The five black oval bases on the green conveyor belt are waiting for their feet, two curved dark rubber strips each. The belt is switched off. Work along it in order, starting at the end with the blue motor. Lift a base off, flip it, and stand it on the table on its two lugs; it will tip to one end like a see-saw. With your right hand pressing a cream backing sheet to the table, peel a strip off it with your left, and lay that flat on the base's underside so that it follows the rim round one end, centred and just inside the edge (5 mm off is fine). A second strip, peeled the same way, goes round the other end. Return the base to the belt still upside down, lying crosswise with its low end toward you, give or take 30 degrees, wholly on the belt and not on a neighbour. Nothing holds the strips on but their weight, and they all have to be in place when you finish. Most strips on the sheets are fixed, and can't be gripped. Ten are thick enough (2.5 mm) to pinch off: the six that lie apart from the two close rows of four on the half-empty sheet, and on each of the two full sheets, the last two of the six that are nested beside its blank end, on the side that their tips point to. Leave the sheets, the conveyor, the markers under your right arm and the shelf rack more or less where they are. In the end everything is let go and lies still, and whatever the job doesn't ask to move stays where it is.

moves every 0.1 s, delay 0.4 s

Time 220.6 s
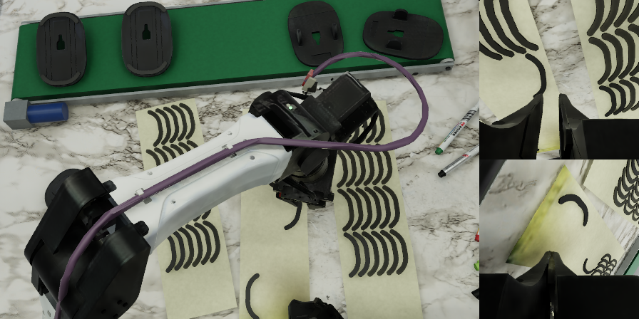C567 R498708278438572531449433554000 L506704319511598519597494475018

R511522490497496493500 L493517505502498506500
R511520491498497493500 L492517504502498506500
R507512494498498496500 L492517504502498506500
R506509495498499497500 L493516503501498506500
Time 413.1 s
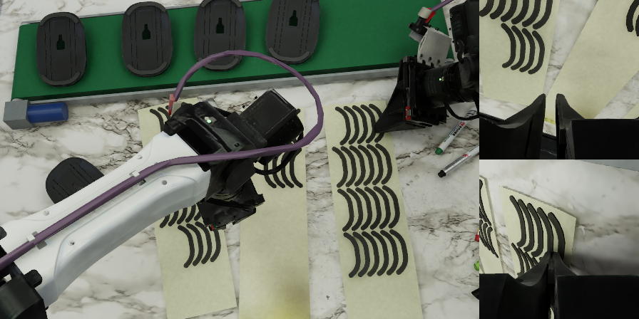C567 R535712353435573520576565509000 L478693310484597519592508539012

R503510494496500496500 L534505486489513497500
R503510494496501496500 L544504488489514495500
R503510494496501496500 L534506488490512496500
R503510494496501496500 L534508485490513496500
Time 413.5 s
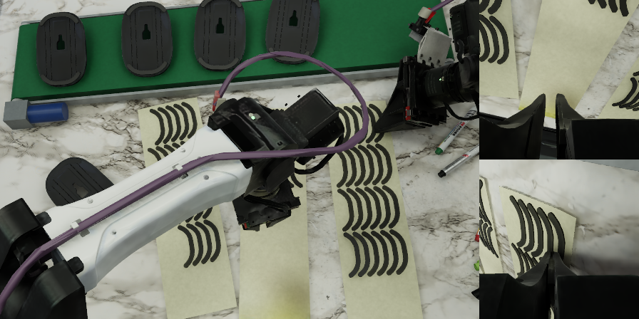C567 R535712353435573520576565509000 L490694309489598516596506528012

R503510494496501496500 L534508486490513497500
R503510494496501496500 L543507488490515496500
R503510494496500496500 L533507489491512496500
R503510494496501496500 L532512484490513497500
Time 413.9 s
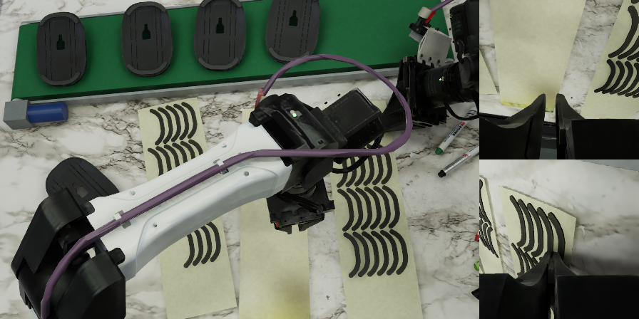C567 R535712353435573520576565509000 L502694308494599512598503518012

R503510494496501496500 L530514484490513497500
R503510494496501496500 L536514488491514496500
R503510494496501496500 L527514490492511497500
R503510494496501496500 L516518487492509498500
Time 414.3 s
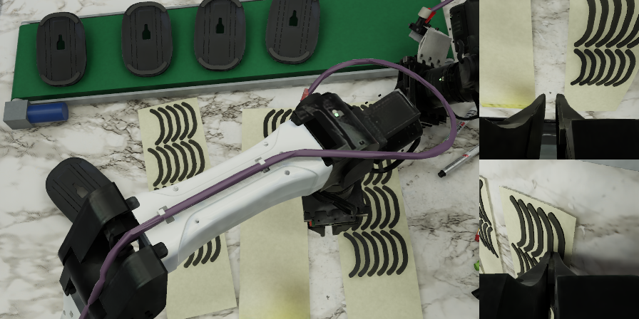C567 R535712353435573520576565509000 L513696306499600509600500506012

R503510494496501496500 L508520489493506499500
R503510494496501496500 L507521491494505498500
R503510494496501496500 L507524492495504499500
R503510494496501496500 L506525492495504499500
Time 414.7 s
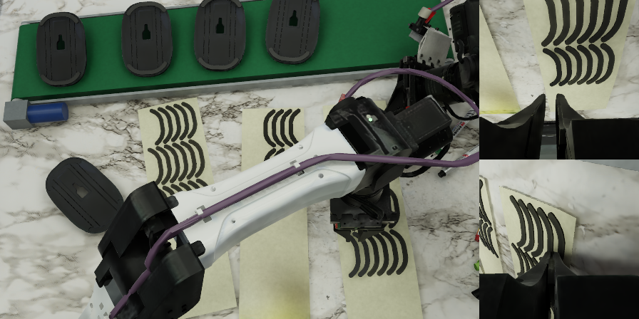C567 R535712353435573520576565509000 L522699305503600505600497497012

R503510494496501496500 L504523493495503499500
R503510494496501496500 L503521492495503499500
R503510494496501496500 L503521492495503499500
R503510494496501496500 L503521493495503500500
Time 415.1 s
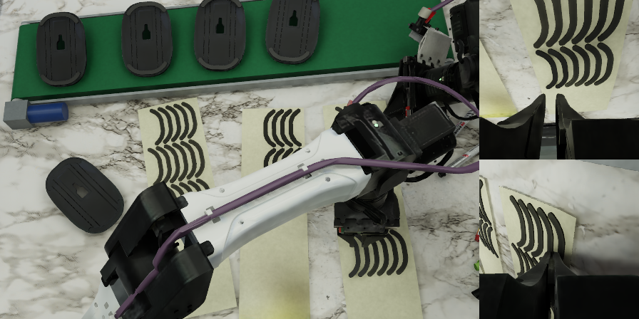C567 R535712353435573520576565509000 L523702304504600504600497494012

R503510494496501496500 L503521493495502500500
R503510494496501496500 L502519492495502500500
R503510494496501496500 L501516492495502500500
R503510494496501496500 L501513492495502499500
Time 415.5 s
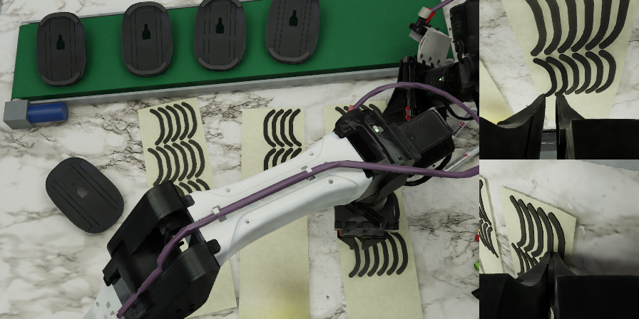C567 R535712353435573520576565509000 L524705304504600503600496494012

R503510494496501496500 L502511492496502499500
R503510494496501496500 L501511492495502499500
R503510494496501496500 L501510492495502500500
R503510494496501496500 L501508493496502500500
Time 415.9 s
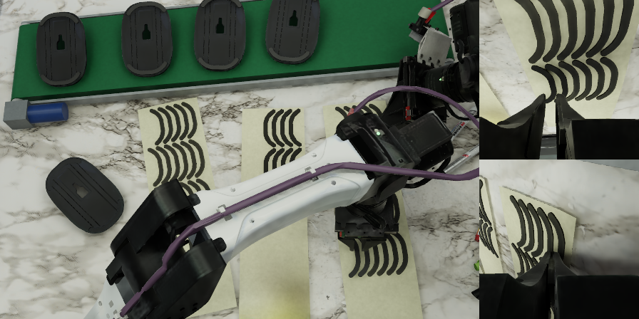C567 R535712353435573520576565509000 L524708304503600503600497493012

R503510494496501496500 L501507495497502500500
R503510494496501496500 L500504497
R503510494496501496500 L500502498
R503510494496501496500
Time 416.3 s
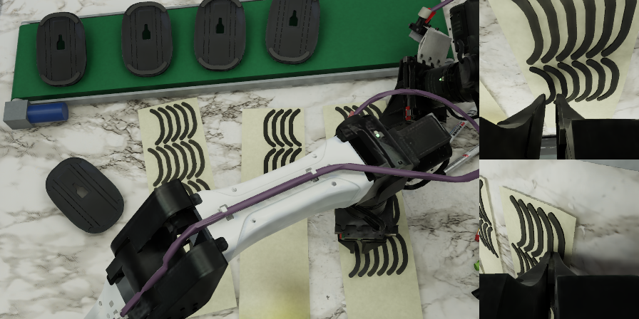C567 R535712353435573520576565509000 L524709303504600501600496493012

R503510494496501496500
R503510494496501496500
R503510494496501496500
R503510494496501496500 L499502498
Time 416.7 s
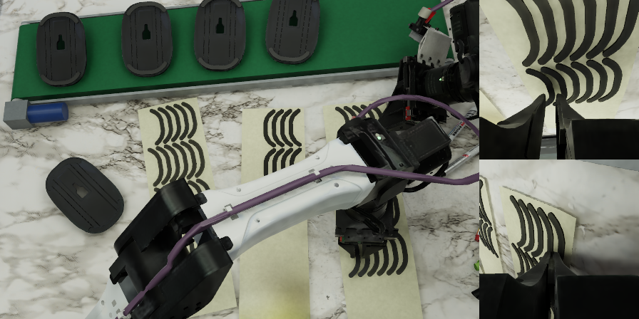C567 R535712353435573520576565509000 L524710302504600499600496491012

R503510494496501496500 L498504496
R503510494496501496500 L498505496
R503510494496501496500 L500503498
R503510494496501496500 L503499501
R503510494496501496500 L503498502502498498500
R503510494496501496500 L503499502502498498500
R503510494496501496500 L503499502502498498500
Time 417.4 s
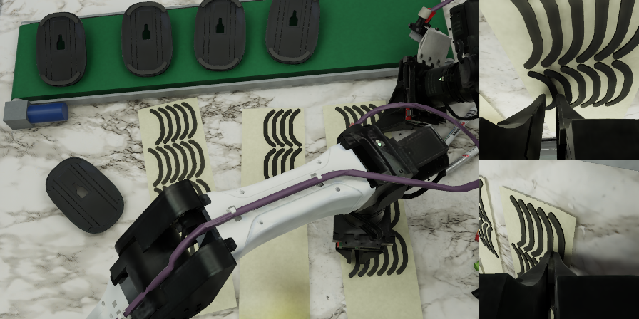C567 R535712353435573520576565509000 L523713300502600498600497491012

R503510494496501496500 L503500502
R503510494496501496500 L503501502
R503510494496501496500 L503502502
R503510494496501496500 L503503502
R503510494496501496500 L503505502
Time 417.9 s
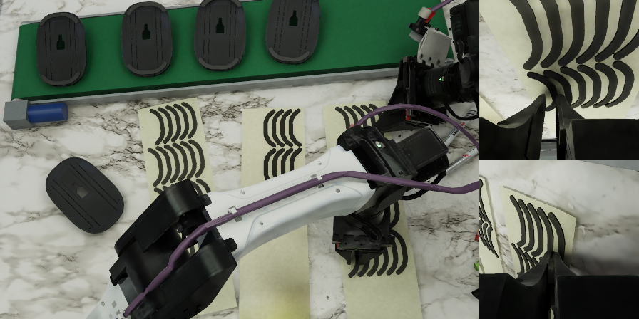C567 R535712353435573520576565509000 L523713300503600498600497491012

R503510494496501496500 L503506502
R503510494496501496500 L503506502
R503510494496501496500 L503506502
R503510494496501496500 L503506502
R503510494496501496500 L503506502
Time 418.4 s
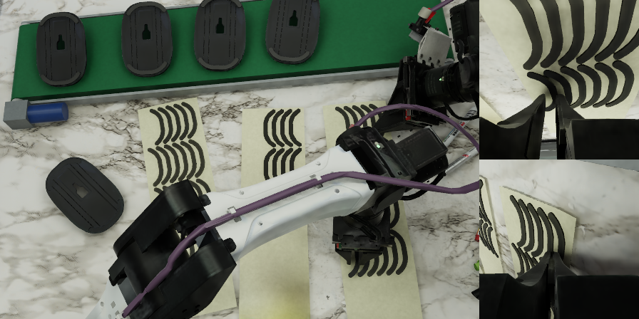C567 R535712353435573520576565509000 L523713300503600498600497491012

R503510494496501496500 L503506502
R503510494496501496500 L503506502
R503510494496501496500 L503506502
R503510494496501496500 L503506502
R503510494496501496500 L503506502
R503510494496501496500 L503506502
R503510494496501496500 L503506502
R503510494496501496500 L503506502
R503510494496501496500 L503506502
R503510494496501496500 L503506502501498499487
R503510494496501496500 L503506502501498499487
R503510494496501496500 L502506502501498499492
R503510494496501496500 L501506502501498500495
R503510494496501496500 L501505502505498503495
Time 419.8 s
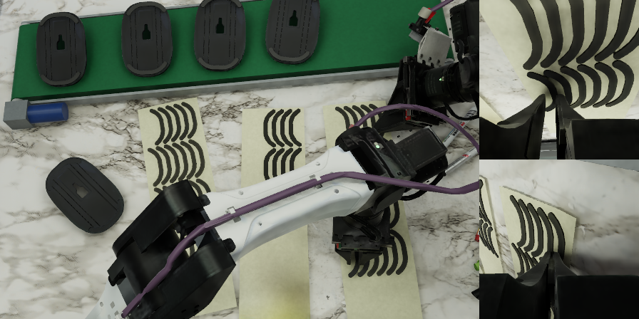C567 R535712353435573520576565509000 L523713300503600498599496491010

R503510494496501496500 L501504502509498506495
R503510494496501496500 L501504502512498509495
R503510494496501496500 L501503502515498511495
R503510494496501496500 L501502503516498512495
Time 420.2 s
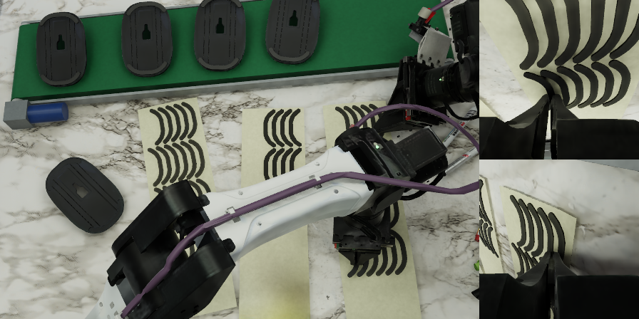C567 R535712353435573520576565509000 L523713300504600498599496491005

R503510494496501496500 L501502503515498513495
R503510494496501496500 L501502503515499513495
R503510494496501496500 L501502503515499512495
R503510494496501496500 L501502503515499511495
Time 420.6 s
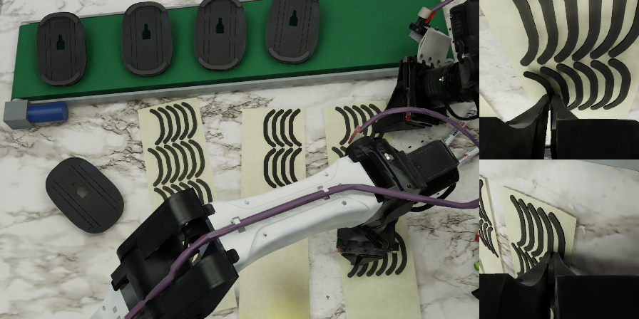C567 R535712353435573520576565509000 L523713300498600508599503490005

R503510494496501496500 L501502503516499511495
R503510494496501496500 L501501503515499511495
R503510494496501496500 L501501503516499511495
R503510494496501496500 L500500502512498508495
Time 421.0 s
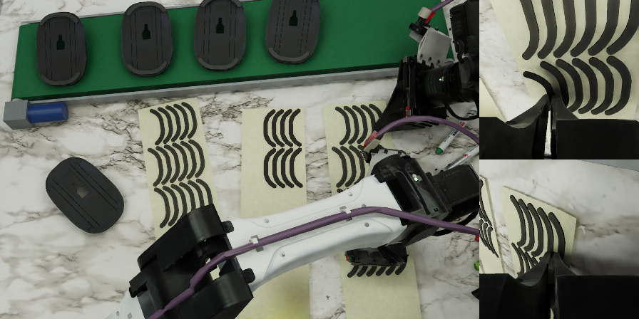C567 R535712353435573520576565509000 L524712300487597521598515488005

R503510494497501496500 L499499500508497505495
R503510494496501496500 L498496498504496502495
R503510494496501496500 L498493496502496501495
R503510494496501496500 L499489496502497500495
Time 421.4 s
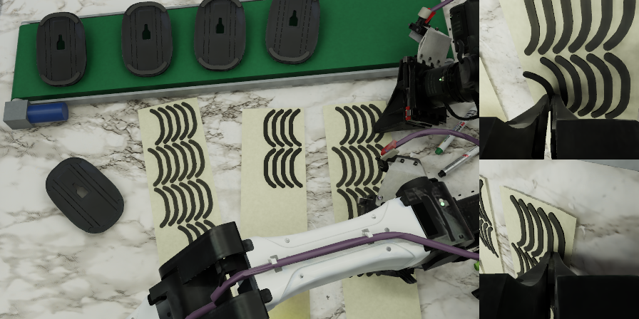C567 R535712353435573520576565509000 L524712300478591535595527488005

R503510494496501496500 L499484495502497500495
R503510494496501496500 L499481495
R503510494496501496500 L499478495
R503510494496501496500 L498479497
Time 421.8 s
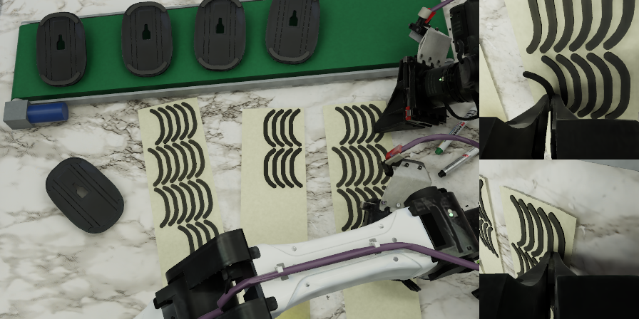C567 R535712353435573520576565509000 L524712300477589539595529490005

R503510494496501496500 L496482501
R503510494496501496500 L495485502
R503510494496501496500 L496485502
R503510494496501496500 L497485502
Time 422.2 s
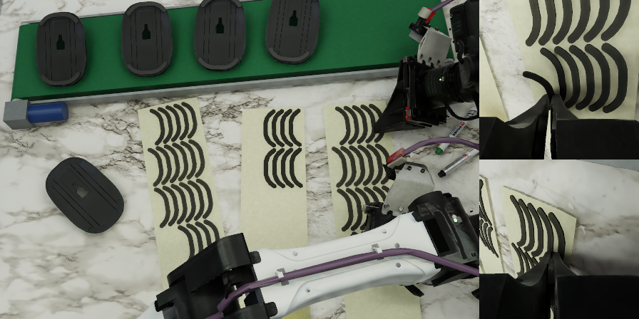C567 R535712353435573520576565509000 L525710298477589539595529490005

R503510494496501496500 L497485502
R503510494496501496500 L498487502
R503510494496501496500 L497491501
R503510494496501496500 L498494501
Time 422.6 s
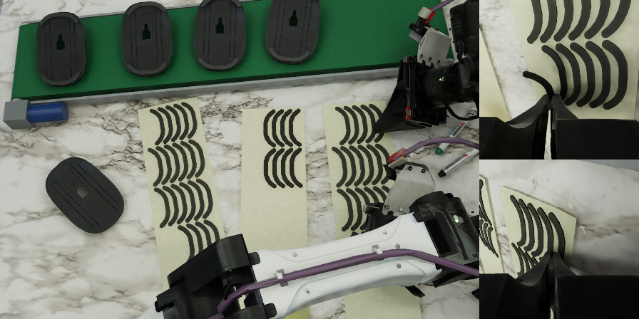C567 R535712353435573520576565509000 L524710298476589539595530490005

R503510494496501496500 L499496501
R503510494496501496500 L500496502
R503510494496501496500 L501496502
R503510494496501496500 L501496502
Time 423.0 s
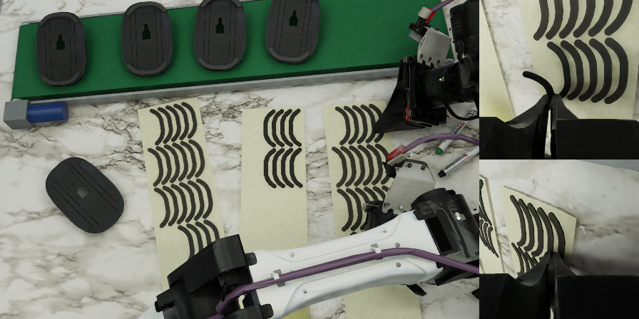C567 R535712353435573520576565509000 L524707298475589539595530492005

R503510494496501496500 L502497502
R503510494496501496500 L502497502
R503510494496501496500 L502497502
R503510494496501496500 L501497502
R503510494496501496500 L501497502
R503510494496501496500 L502497501
R503510494496501496500 L502497501
R503510494496501496500 L501499501
R503510494496501496500 L501499501
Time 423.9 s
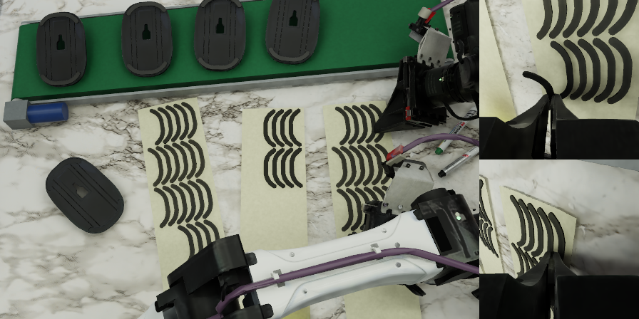C567 R535712353435573520576565509000 L523707298475589539595531492005

R503510494496501496500
R503510494496501496500
R503510494496501496500
R503510494496501496500
R503510494496501496500
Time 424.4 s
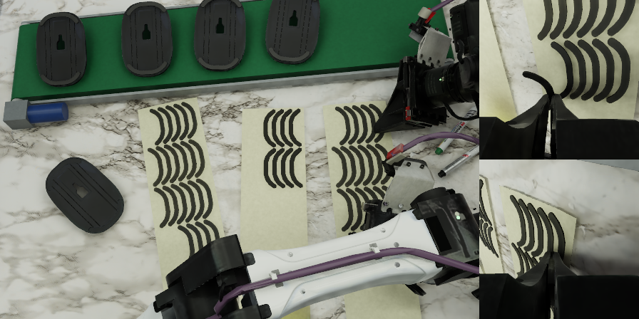C567 R535712353435573520576565509000 L524706298475589539595530492005

R503510494496501496500
R503510494496501496500 L497492499498502502495
R503510494496501496500 L495483498497504502495
R503510494496501496500 L484472499495507504495
R503510494496501496500 L471466499493510506495
R503510494496501496500 L457471501492512507495
R503510494496501496500 L446480503491512508495
R503510494496501496500 L443492505490511508495
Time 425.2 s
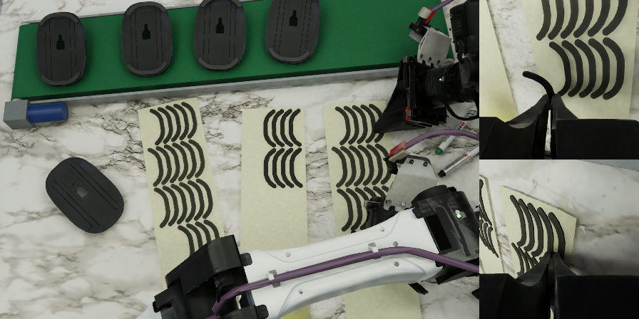C567 R535712353435573520576565509000 L524704299477589540595529491005

R503510494496501496500 L464502505491508505495
R503510494496501496500 L470508504491509504495
R503510494496501496500 L469511504491510503495
R503510494496501496500 L458512503490511504495
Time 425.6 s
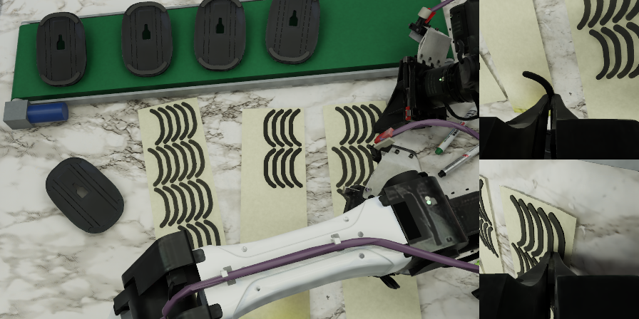C567 R535712353435573520576565509000 L512693299476589539592534480005

R503510494496501496500 L466507504492508502495
R503510494496501496500 L468505506492508501495
R503510494496501496500 L468508506492510501495
R503510494496501496500 L459513504490511503495
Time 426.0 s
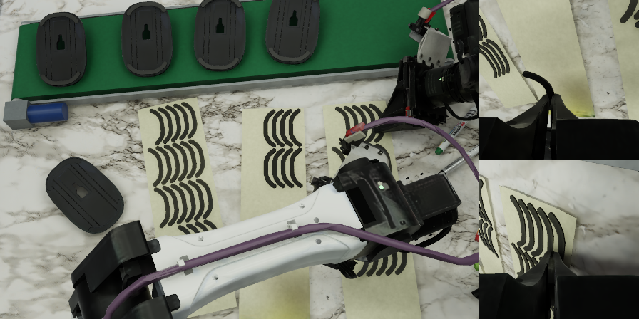C567 R535712353435573520576565509000 L501693301474590536588537470005

R503510494496501496500 L466511504491509503495
R503510494496501496500 L467509505492509502495
R503510494496501496500 L467510504492510501495
R503510494496501496500 L458513503490511503495
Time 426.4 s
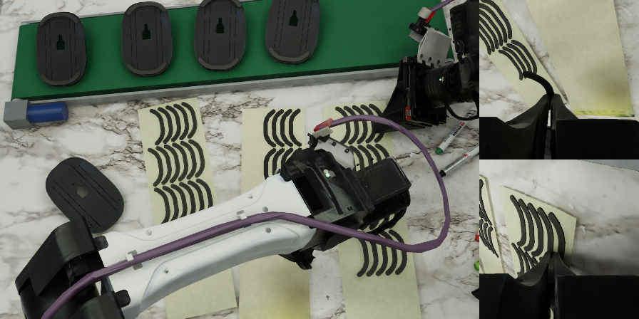C567 R535712353435573520576565509000 L489693303475590534585538462005

R503510494496501496500 L466510503491509502495
R503510494496501496500 L468509505491510501495
R503510494496501496500 L468511504491511501495
R503510494496501496500 L459513504490512502495
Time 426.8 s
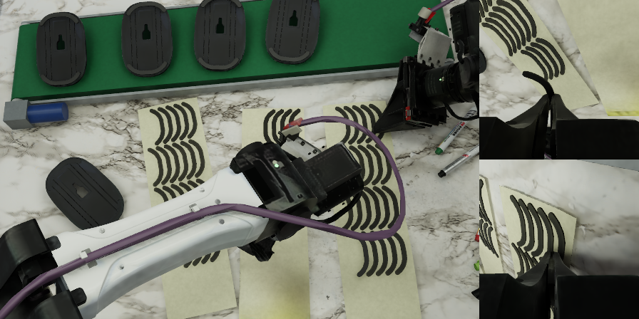C567 R535712353435573520576565509000 L477693305475591532580538454005

R503510494496501496500 L467511502491510502495
R503510494496501496500 L468511503491511501495
R503510494496501496500 L468512504491512501495
R503510494496501496500 L460515504489512502495
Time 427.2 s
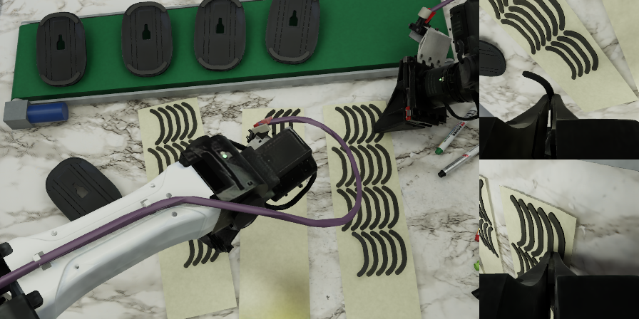C567 R535712353435573520576565509000 L465693307475592530576538447005

R503510494496501496500 L467513503491510501495
R503510494496501496500 L469514504491511501495
R503510494496501496500 L469517505491512500495
R503510494496501496500 L465519506490512500495
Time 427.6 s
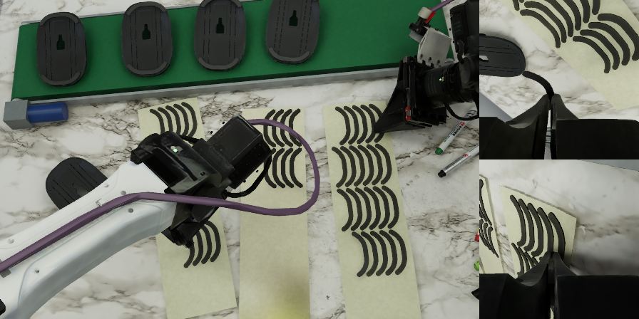C567 R535712353435573520576565509000 L453694309475593528570537439005

R503510494496501496500 L473517504491510500495
R503510494496501496500 L483521504493510499495
R503510494496501496500 L490524504494509498495
R503510494496501496500 L490527504494507497495
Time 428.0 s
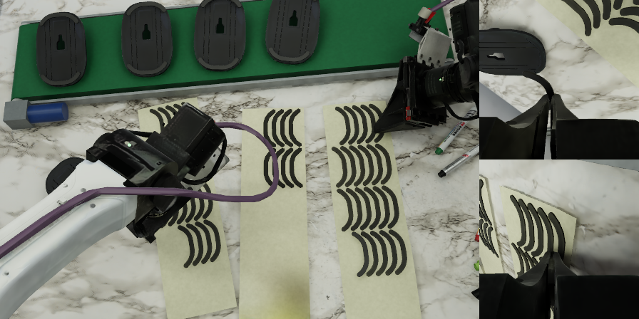C567 R535712353435573520576565509000 L441695311474593525565536433005

R503510494496501496500 L491525504495504497495
R503510494496501496500 L495522504496504497495
R503510494496501496500 L499522502496503497495
R503510494496501496500 L500522501495502497495
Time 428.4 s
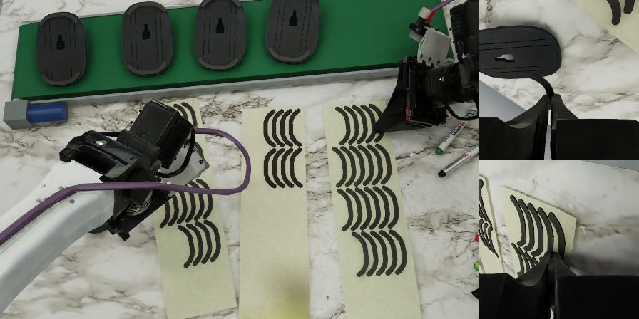C567 R535712353435573520576565509000 L433698313474594523559535427005

R503510494496501496500 L501523500495501497495
R503510494496501496500 L500524499495501497495
R503510494496501496500 L500526498494501498495
R503510494496501496500 L500526497493500498495
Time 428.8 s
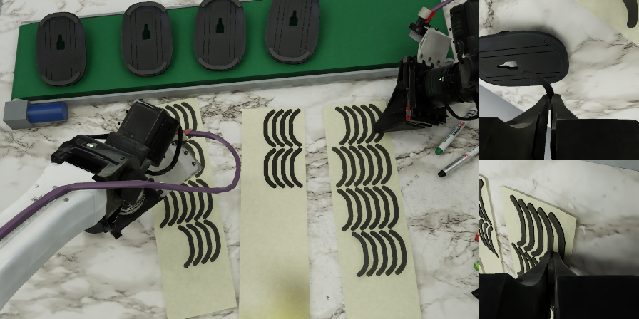C567 R535712353435573520575565509000 L431701315474594524557535426005

R503510494496501496500 L501523497493500498495
R503510494496501496500 L501520496494500498495
R503510494496501496500 L501518495494500498495
R503510494496501496500 L501517494494500498495
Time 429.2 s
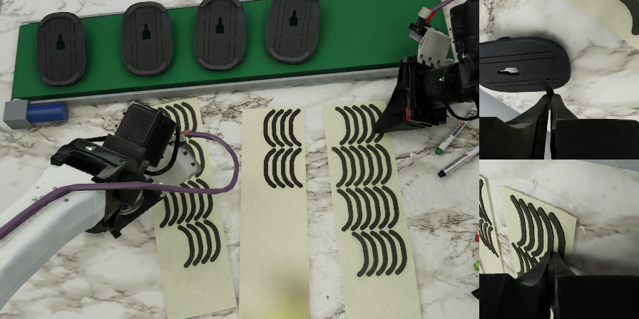C567 R535712353435573520575565509000 L430703316475593525557535426005

R503510494496501496500 L501516495494500498495
R503510494496501496500 L501516494494500498495
R503510494496501496500 L501515495494500498495
R503510494496501496500 L501510496496500498495
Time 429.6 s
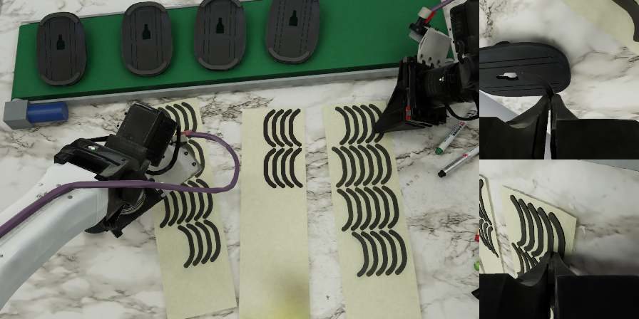C567 R535712353435573520575565509000 L430704316475594525557535426005

R503510494496501496500 L502504499
R503510494496501496500
R503510494496501496500
R503510494496501496500
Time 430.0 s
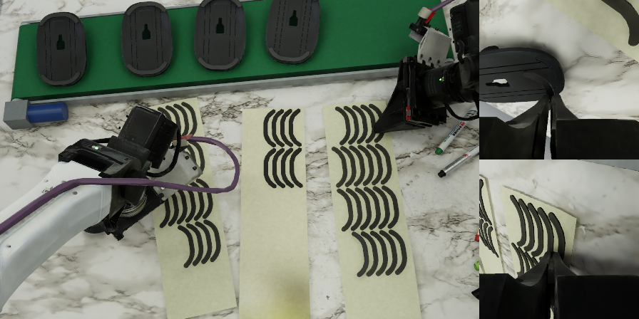C567 R535712353435573520575565509000 L430707315476595521557531424005

R503510494496501496500
R503510495497501496500
R503510495496501496500 L498502499
R503510494496501496500 L497504498501500501495
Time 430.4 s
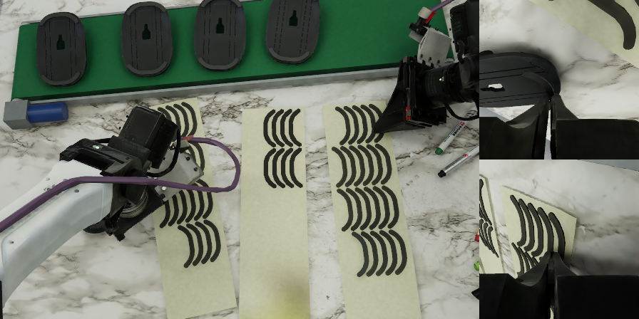C567 R535712353435573520575565509000 L431708315477595520558530424005

R503510495497501496500 L497504498
R503510495497501496500 L496504499
R503509494496501496500 L497504502
R503509494496501496500 L497504502
R503510495497501496500 L497505502
R503510495496501496500 L497504502
R503510495497501496500 L497504502
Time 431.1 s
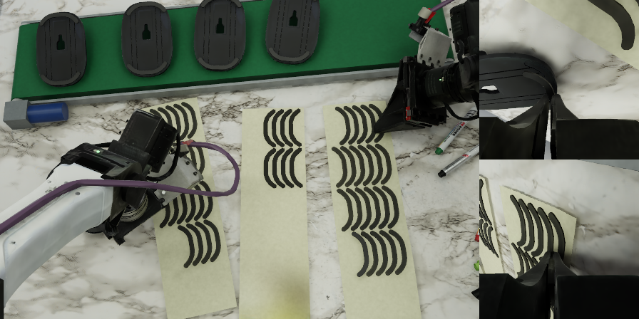C567 R535712353435573520575565509000 L430710314477595520557529424005

R503510494496501496500 L497504502
R503510494496501496500 L497503501
R503510494496501496500 L497502501
R503509495497501496500 L498502500
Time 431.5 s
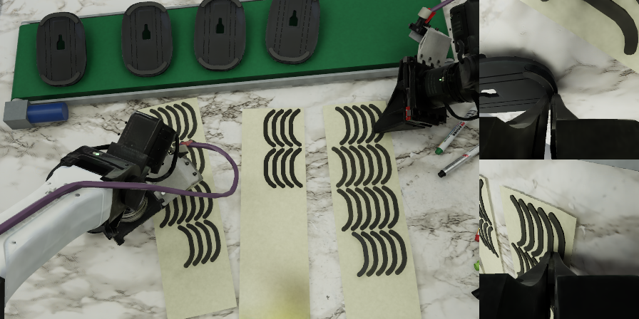C567 R535712353435573520575565509000 L430711314478595521558530424005

R503509495497501496500 L498501500
R503510495496501496500 L498501500
R503510495496501496500 L498501500
R503509495497501496500 L498500500
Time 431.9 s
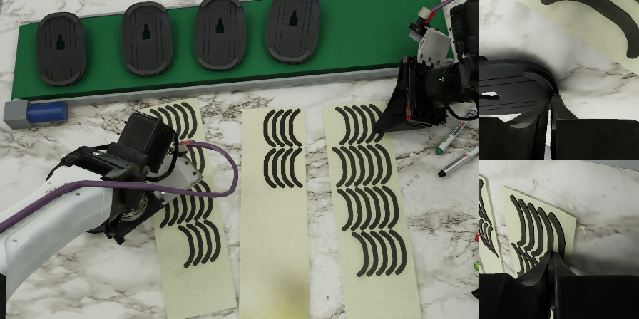C567 R535712353435573520575565509000 L430711315478595521558530424005

R503509495497501496500 L498500500
R503509494496501496500
R503510494496501496500
R503510495496501496500
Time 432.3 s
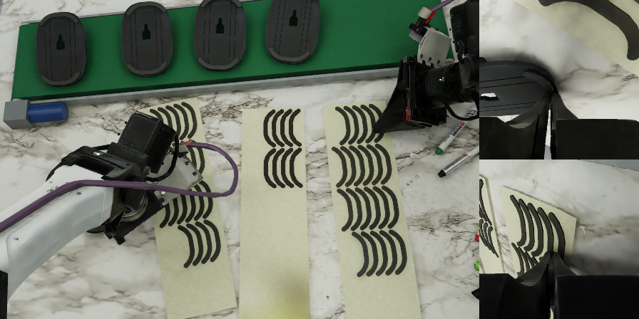C567 R535712353435573520575565509000 L430712314477595521558530424005

R503510495497501496500
R503509494496501496500
R503509495496501496500 L500500500500500500514
R503510495496501496500 L500500500500500500505
